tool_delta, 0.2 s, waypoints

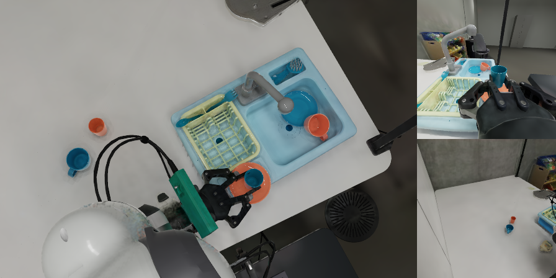R 93 929 133, 84 25 49, 51 -3 -86, 36. Camera 1097, 0 97 24, 100 0 0

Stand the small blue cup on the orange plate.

R478492510501506503464
